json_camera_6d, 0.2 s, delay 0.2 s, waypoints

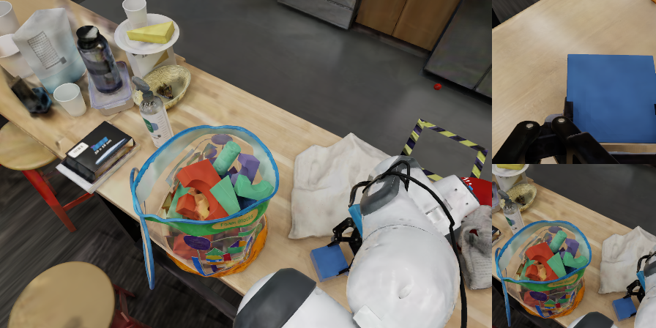R 218 240 831, -62 57 54, -27 -80 53, 66. Camera 882, 0 -55 -83
{"arm": {"position": [0.218, 0.240, 0.831], "rotation": [-0.737, -0.180, -0.651, -0.271, -0.804, 0.529], "gripper": 0.066}}

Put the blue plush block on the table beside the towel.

{"arm": {"position": [0.218, 0.259, 0.845], "rotation": [-0.740, -0.183, -0.648, -0.267, -0.804, 0.532], "gripper": 0.026}}
